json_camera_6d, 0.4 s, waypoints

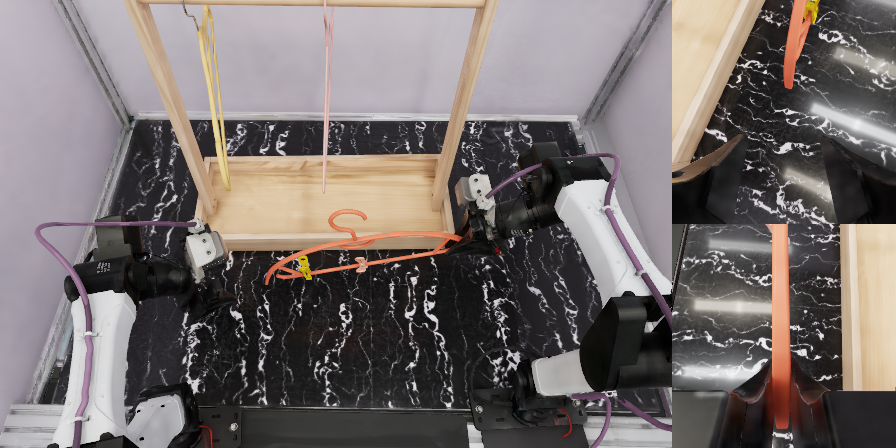R 196 39 862, -87 30 39, -6 -86 51, 9. L -189 95 863, 77 -5 64, 40 82 -42, 64. Camera 960, -1 -53 -85
{"right": {"position": [0.196, 0.039, 0.862], "rotation": [-0.491, -0.424, -0.761, -0.060, -0.855, 0.515], "gripper": 0.009}, "left": {"position": [-0.189, 0.095, 0.863], "rotation": [0.497, -0.577, -0.648, 0.403, 0.815, -0.416], "gripper": 0.064}}

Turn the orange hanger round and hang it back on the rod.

{"right": {"position": [0.182, 0.041, 0.844], "rotation": [-0.393, -0.471, -0.790, -0.079, -0.838, 0.540], "gripper": 0.000}, "left": {"position": [-0.189, 0.095, 0.863], "rotation": [0.497, -0.577, -0.648, 0.403, 0.815, -0.416], "gripper": 0.065}}
